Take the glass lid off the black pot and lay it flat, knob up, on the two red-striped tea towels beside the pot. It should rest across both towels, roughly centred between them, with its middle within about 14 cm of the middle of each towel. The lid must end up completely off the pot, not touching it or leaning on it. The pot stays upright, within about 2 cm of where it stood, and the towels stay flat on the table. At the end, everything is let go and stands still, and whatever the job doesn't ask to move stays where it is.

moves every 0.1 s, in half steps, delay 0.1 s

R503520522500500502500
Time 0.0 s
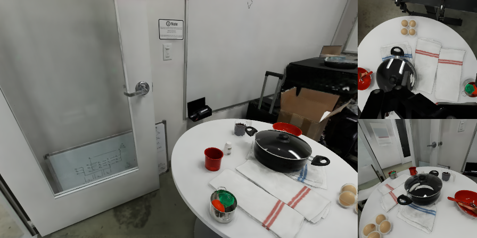C528 R616497344527596498432517429083e696428276

R507540543501500504500
R510558565501500506500
R514570579501500506500
R517572584501498506500
R515556569
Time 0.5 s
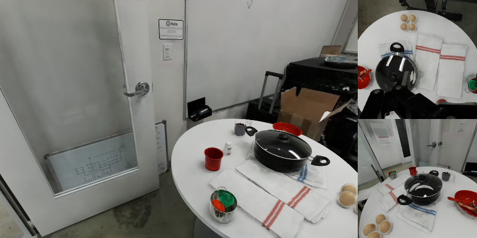C528 R616505352524597498430515430083e695428278

R514554567501496506500
R512552567501496506500
R514558575501496508500
R514550565501496506500
R515554569
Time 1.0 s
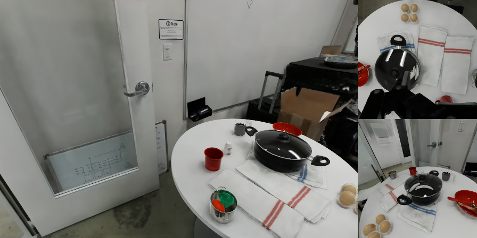C528 R618516363520598497429512431083e692428283

R515556571503496504500
R514562577503496506500
R512552565503496506500
R514554567501496506500
R515556571501496506500
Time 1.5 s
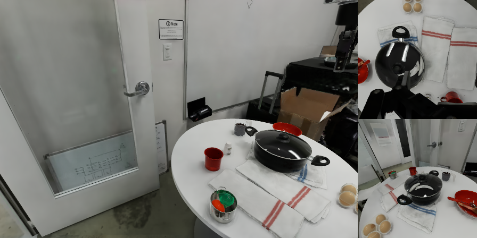C528 R620527375516599498428510431083e688429291

R514560577503496506500
R514552567
R512556567501496504500
R513558569501496506500
R512562575501496506500
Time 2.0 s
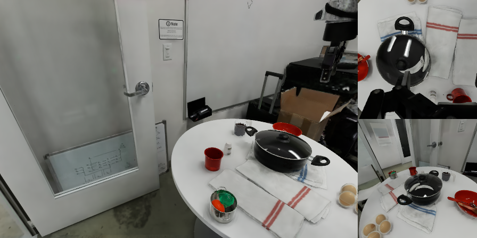C528 R622538386512599498428507431083e685430298

R511552567501496506500
R509556567501496506500
R505558570501496506500
R504564574501498508500
R502554564501498506500
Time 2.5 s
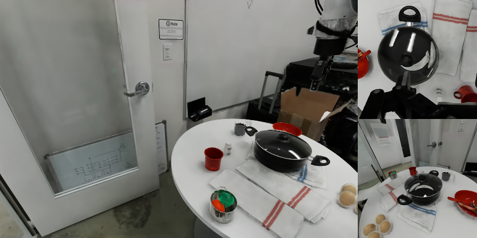C528 R625548395509600499428506431083e682433306

R502560564499498506500
R500564565499498508500
R501572571500498510500
R499562561499498508500
R501568559499498508500
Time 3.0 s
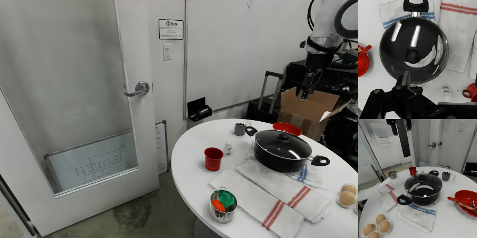C528 R626560405506600500427504431083e679437315

R497572557500498510500
R497578557500498510500
R498566551500498510500
R497572547499498508500
R497574543499498506500
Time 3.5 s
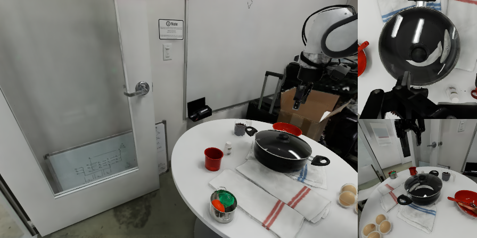C528 R628575413502600500427502431083e675444326

R496572541
R496568537
R495550533
R494542529
R496532525
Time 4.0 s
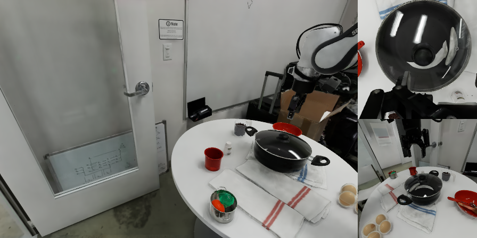C528 R628586416502600499427501432083e673450333

R495528521
R497524519
R497522519
R499520518
R499520518
